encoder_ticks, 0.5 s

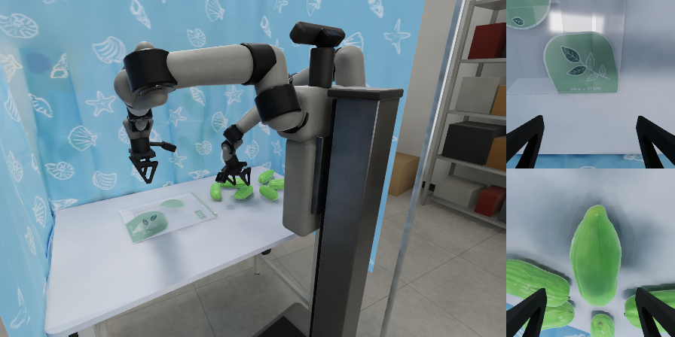R joints -77 6 -101 -77 11 48 -65, 399 -50 72, -12 -33 -93, 94 26 -21, 75. L joints -63 77 -66 -104 -3 10 -71, 410 343 201, -1 -1 -100, -99 12 1, 79. Camera -454 592 530, 72 -60 -34, -64 -77 0
1173,2111,898,1172,2174,2594,1309,75,1326,2919,1300,861,2012,2165,1242,79

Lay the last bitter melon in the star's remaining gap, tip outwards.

1111,2045,859,1178,2007,2408,1362,79,1326,2919,1300,861,2012,2165,1242,79
